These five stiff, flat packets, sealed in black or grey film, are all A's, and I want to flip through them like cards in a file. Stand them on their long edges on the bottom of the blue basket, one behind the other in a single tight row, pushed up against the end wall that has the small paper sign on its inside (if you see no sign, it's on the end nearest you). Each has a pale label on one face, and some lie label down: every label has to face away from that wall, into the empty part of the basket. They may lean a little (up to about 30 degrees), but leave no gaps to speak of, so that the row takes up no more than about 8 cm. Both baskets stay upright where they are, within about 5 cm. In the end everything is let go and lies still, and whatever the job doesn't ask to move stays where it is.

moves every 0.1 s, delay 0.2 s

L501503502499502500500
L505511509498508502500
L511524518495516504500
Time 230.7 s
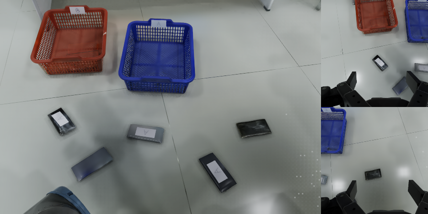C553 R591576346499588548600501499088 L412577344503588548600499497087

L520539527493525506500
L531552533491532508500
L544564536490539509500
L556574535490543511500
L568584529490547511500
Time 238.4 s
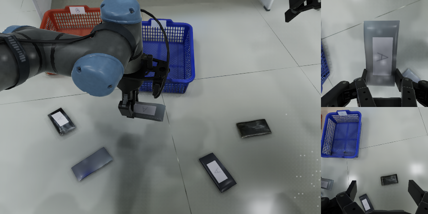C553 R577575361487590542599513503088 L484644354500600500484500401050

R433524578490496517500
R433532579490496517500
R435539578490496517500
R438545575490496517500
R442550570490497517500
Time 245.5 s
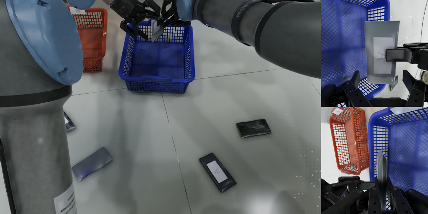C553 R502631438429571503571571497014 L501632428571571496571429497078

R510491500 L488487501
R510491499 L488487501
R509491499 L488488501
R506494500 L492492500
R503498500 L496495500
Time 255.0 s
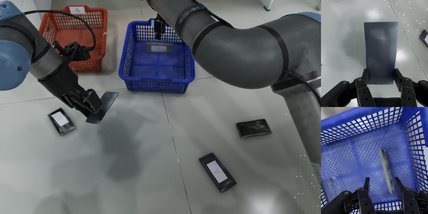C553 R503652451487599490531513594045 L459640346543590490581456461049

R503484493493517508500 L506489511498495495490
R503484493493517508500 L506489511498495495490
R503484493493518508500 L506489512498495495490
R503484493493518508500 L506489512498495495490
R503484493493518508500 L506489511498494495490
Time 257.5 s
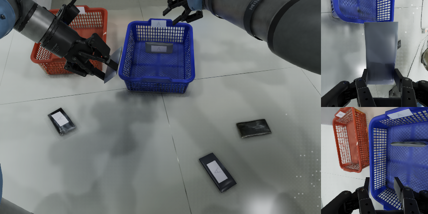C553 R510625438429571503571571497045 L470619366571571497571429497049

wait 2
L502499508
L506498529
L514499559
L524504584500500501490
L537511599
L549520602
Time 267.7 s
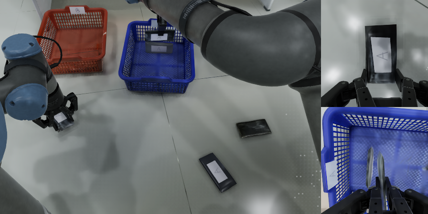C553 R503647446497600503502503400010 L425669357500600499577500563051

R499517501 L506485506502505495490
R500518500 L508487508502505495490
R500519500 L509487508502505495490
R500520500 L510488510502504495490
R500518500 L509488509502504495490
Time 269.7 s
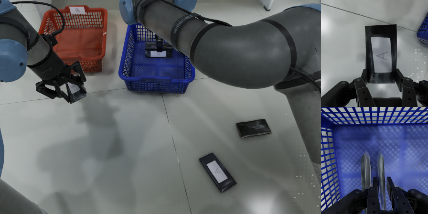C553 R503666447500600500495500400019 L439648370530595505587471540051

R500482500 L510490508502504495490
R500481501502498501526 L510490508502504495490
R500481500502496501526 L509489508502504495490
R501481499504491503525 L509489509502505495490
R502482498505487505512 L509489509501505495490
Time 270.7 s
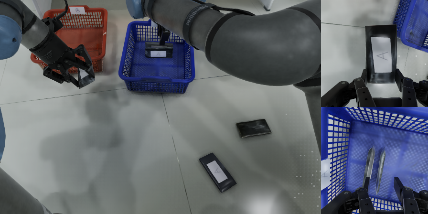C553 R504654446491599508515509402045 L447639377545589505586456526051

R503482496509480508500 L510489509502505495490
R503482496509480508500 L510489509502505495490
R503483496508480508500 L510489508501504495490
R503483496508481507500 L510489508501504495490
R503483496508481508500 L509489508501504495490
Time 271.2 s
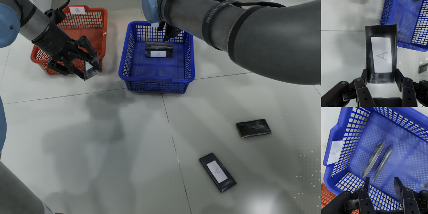C553 R505646444474595516545527415045 L452633381552585504583448518051

R503482496509481508500 L509490509502505495490
R503483496509481508500 L509489509502505495490
R503483496509480507500 L510489509502505495490
R503483496508480507500 L510489508502504495490
R503482496508480508500 L510489508502504495490
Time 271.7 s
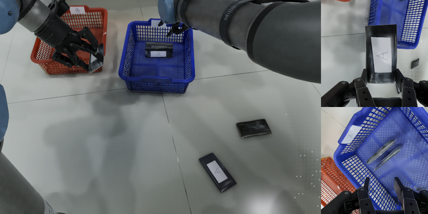C553 R507639442457589518563544436045 L456628385559581502580442511051

R503482495509481508500 L510489508502504495490
R503482495509481508500 L510489509501505495490
R503483495509481508500 L510489508501505495490
R503482496508481508500 L509489508501505495490
R503484496508481508500 L509489508502504495490
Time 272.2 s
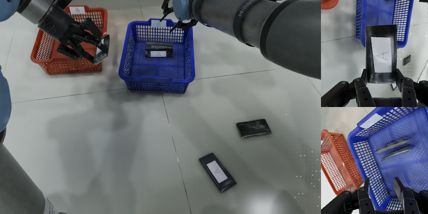C553 R508632440442580513573559464045 L460623388565576500576435504051

R503485496508480507500 L509489509502504495490
R503485496509480507500 L510489509502504495490
R501490498506487505500 L507493506501503496490
R501496499502495503500 L504497502
L501500500
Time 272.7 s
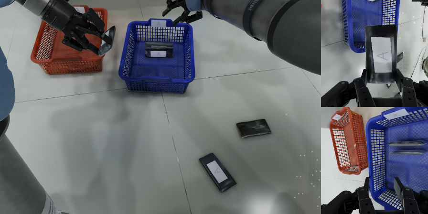C553 R509625438430572504572570495045 L464618392570571497571430498051

hold
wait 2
L506502510
L522508534500500501490
L547518563
L573528581
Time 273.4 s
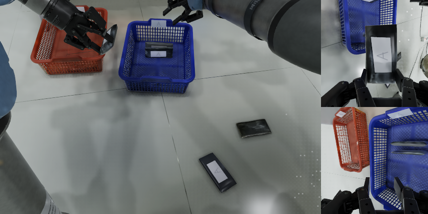C553 R510624438429571503570571497045 L465618394571570497570429497051

L588535580
L587534564
L564526540
L532513516
L509504504
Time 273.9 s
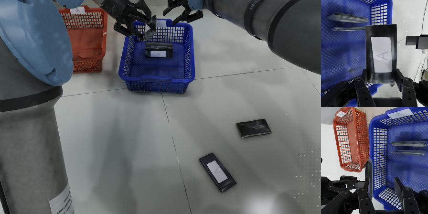C553 R510624438429570503570571497045 L494630424570571497571430497051

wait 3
R496503500
R492507500
R489511500
R489513499
R489513499
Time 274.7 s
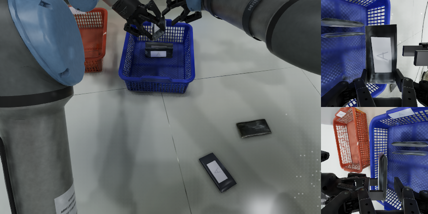C553 R508625438429570503570571497045 L502633429570571497571430497051

R489512499
R490511500
R491510500
R494507500500500499460
R497504499500500499460
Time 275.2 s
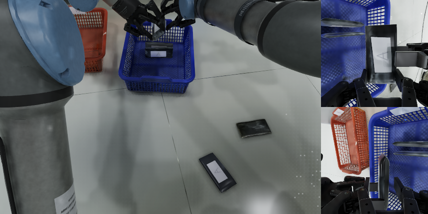C553 R504630438429570503570571497045 L502633429570571497571430497051

R500502499500500500460
R500501499500500500473
R499500499500500500483
R498500499500500500483
R498500499500500500483 L499500500500500499527
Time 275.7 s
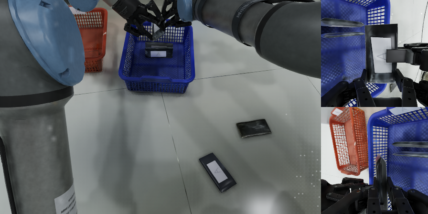C553 R503632438429571503571571497018 L502633429570571497571430497052

L499499500500500499527
L500499500500500499527
L500500499500500500519
L496497500500500500507
L494495500
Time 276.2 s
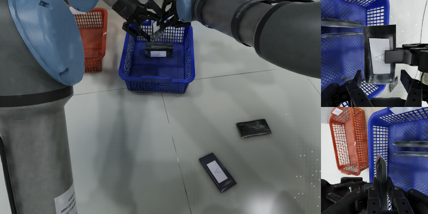C553 R502632438429571503571571497018 L502633429571570497570429497071

L492492500
R504496500 L492490501
R507493500 L490488501
R510491500 L489487501
R509490500 L488486501
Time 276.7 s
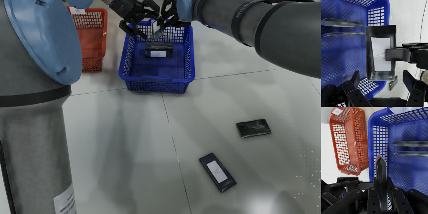C553 R502632438429571503571571497018 L500632428571570496570429497078

R509489500 L488487501
R509489500 L488487501
R506493501 L493491500
R503496501 L497494500
L499497500
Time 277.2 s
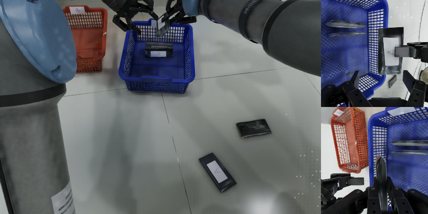C553 R507628438429571503571571497018 L495626429571570496570429497078

L499498500
L500498500
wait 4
L492495502
L474484504
L451471506
L438462504
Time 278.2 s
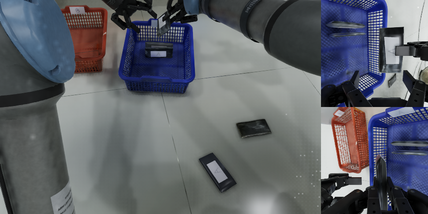C553 R507627438429571503571571497018 L493624429571570497570429497078

L440462501
L457472499
L479486499
L495497500
hold
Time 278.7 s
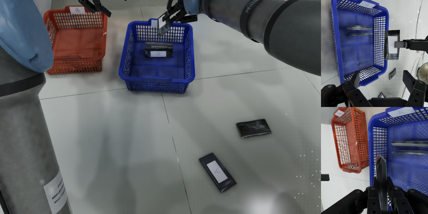C553 R507627438429571503571571497018 L471610430571570497570429497078

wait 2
R498503500503493497490
R497507500505486494490
R496511501508481492490
R496514500507481491490
R496513500508480491490
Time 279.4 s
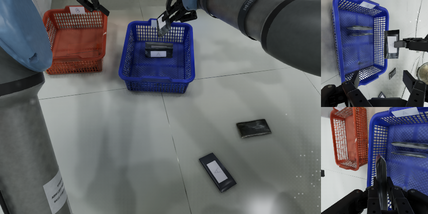C553 R507628438432574499573568508018 L470610430571570497570429497078

R496513500507480491490
R497513500507480491490
R497513500507481491490
R496513501508480491490
R496514501508480491490
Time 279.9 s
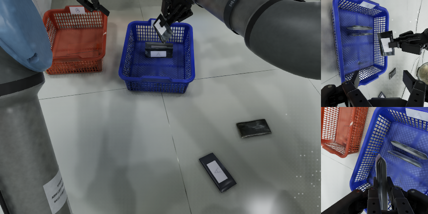C553 R505632438445583489575554538018 L470610430571570497570429497078

R496513501508480491490
R497513500507480491490
R497513500507480491490
R496514501507480491490
R496513501508481491490
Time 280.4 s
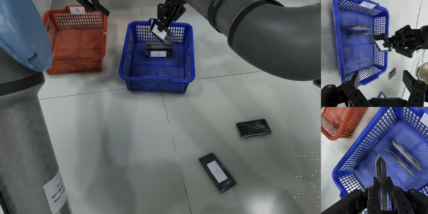C553 R504637438461591486564538567018 L470610430571570497570429497078

R496513501508480491490
R497513500507480491490
R497513501507480491490
R497513501507481491490
R496513501508480491490
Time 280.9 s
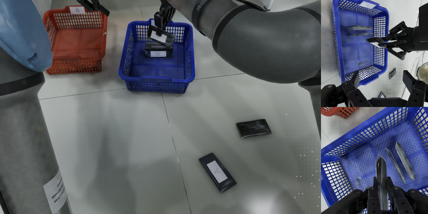C553 R503641439478597488544521587018 L470610430571570497570429497078

R496513500508480491490
R497512500508480491490
R497512501507483492490
R497514501506485493490
R498517500503491496490
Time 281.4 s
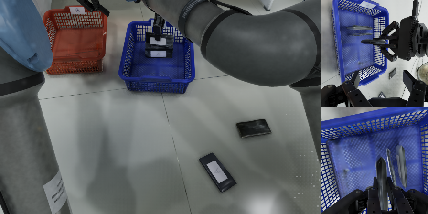C553 R501646439495600496516505599018 L470610430571570497570429497078

R499517499501495498490
R500517500
R500520500
R500520499
R500520499
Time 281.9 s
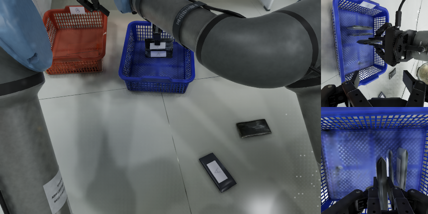C553 R501652440499600500505500600018 L470610430571570497570429497078

R500520499
R500520500
R500520499
R500520499
R501519499
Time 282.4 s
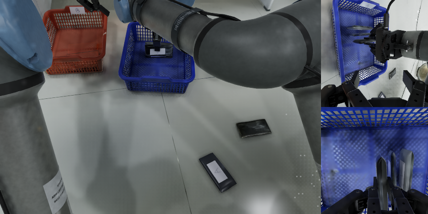C553 R501660440499600500505500600018 L470610430571570497570429497078

R500516499
R500511499
R500507499
R500504499500500499514
R500504499500500499509
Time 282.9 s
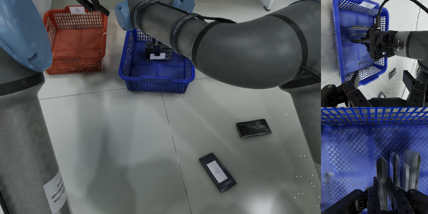C553 R501665440499600500505500600018 L470610430571570497570429497078

R500504499500500499509
R500503500
R500497500
R500490500
R500484500
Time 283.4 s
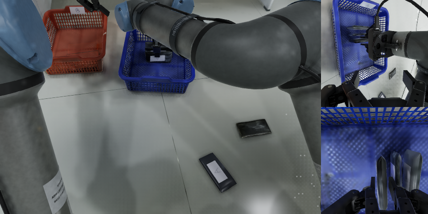C553 R501666440500600500505500600026 L470610430571570497570429497078

R500481501
R500481501501501500500
R500481501501503500500
R500480501501508500540
R499480500500513501540
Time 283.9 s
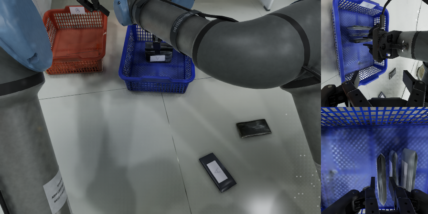C553 R501661439500600500506500600026 L470610430571570497570429497078

R499481500500518500540
R499481500500520500539
R500481501501521500527
R500480501501521501514
R500480501501521500500
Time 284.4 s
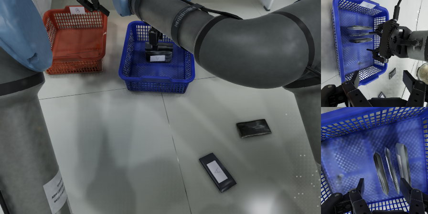C553 R501654439501600499529501596070 L470610430571570497570429497078

R500480501500521500500
R500481501500521500500
R499481500501521501500
R500481500501521500500
R500481500501521500500
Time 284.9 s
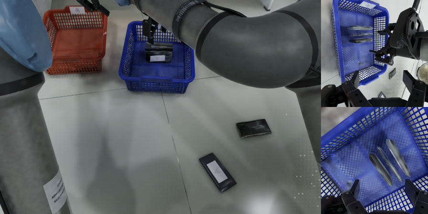C553 R501647439500600499559500581079 L470610430571570497570429497078

R500487501500514500500
R500494500500506500500
R500496501
hold
hold
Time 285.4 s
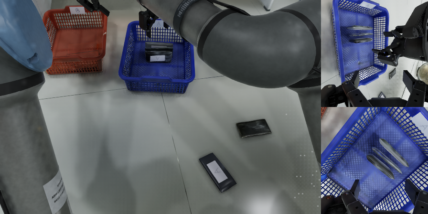C553 R501641439500600500575500566079 L470610430571570497570429497078

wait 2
R500498498
R499496493
R498492484
R496486474500501501500
R496482465500502501500
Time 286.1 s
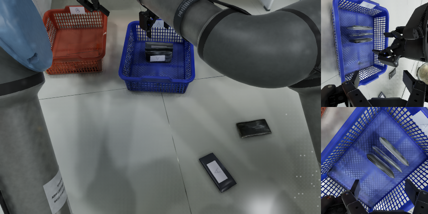C553 R501641438501600500575500566079 L470610430571570497570429497078

R496480456500503500500
R497479448
R500480440501503500500
R504481434501503501500
R509485428501504501500
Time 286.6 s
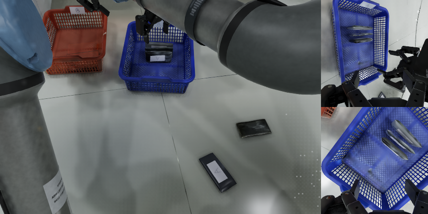C553 R500634422501600499577500564079 L470610430571570497570429497078

R514488422500503500500
R519493418500503500500
R524499416500503500500
R529505415500504500500
R533511416500504500500
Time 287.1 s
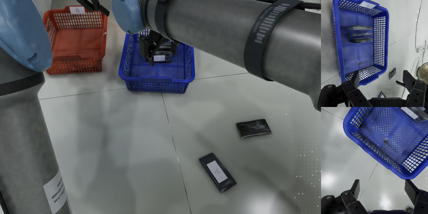C553 R506629386500600500580500559079 L470610430571570497570429497078

R537517418500504500500
R540523421501504501500
R542528425501504501500
R543532430500503500500
R542535437500503500500
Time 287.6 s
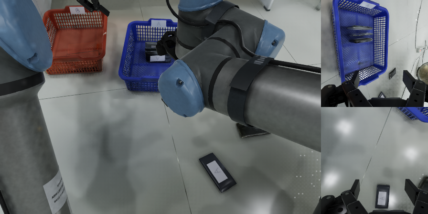C553 R523636348500600500584500554079 L470610430571570497570429497078

R541537444
R538537450500503501500
R534534458
R529531465500503500500
R523526473
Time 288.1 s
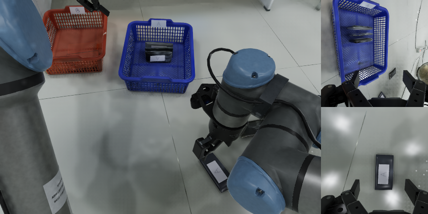C553 R542652322500600500586500550079 L470610430571570497570429497078

R517520481
R510512488
R505506495
R501502498
hold
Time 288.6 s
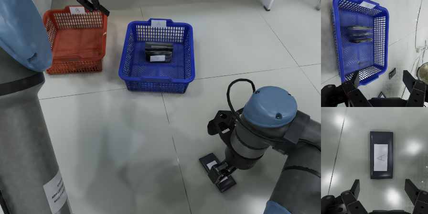C553 R550661312500600500587500549079 L470610430571570497570429497078

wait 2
R501505501
R501510502
R501514502
R501515502
R501515502
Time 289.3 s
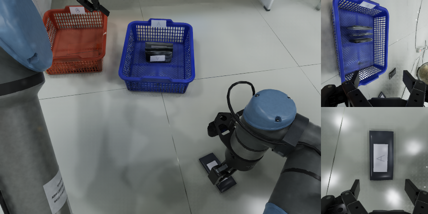C553 R550664312500600500587500549079 L470610430571570497570429497078

R501515502
R501515501
R501515501
R501515500
R500515500
